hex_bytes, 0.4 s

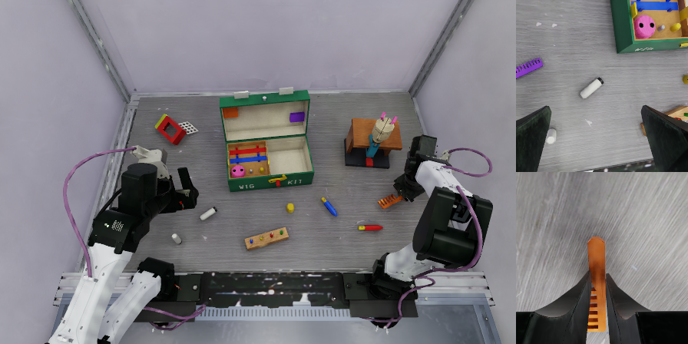R 439 907 430, 36 91 19, 44 1 -90, 14. L -226 739 362, 17 63 76, 97 -24 -1, 87. Camera 955, -2 87 50, 100 2 0

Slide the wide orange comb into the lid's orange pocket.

69F8D16F269F7A6B2EFFF800800800800800800000
